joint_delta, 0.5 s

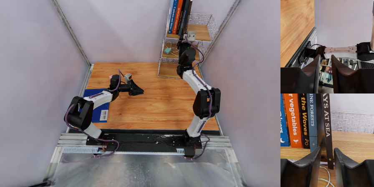R joints 9 108 90 43 14 -11, 580 -258 431, 89 -9 44, -13 -99 7, 21. L joints -22 93 49 22 54 -73, 299 15 198, 20 -96 -20, 6 -20 98, 15. Camera -114 11 864, 51 2 -86, 2 -100 -1

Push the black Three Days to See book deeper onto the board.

R529370398500525488501 L500500500500500500501
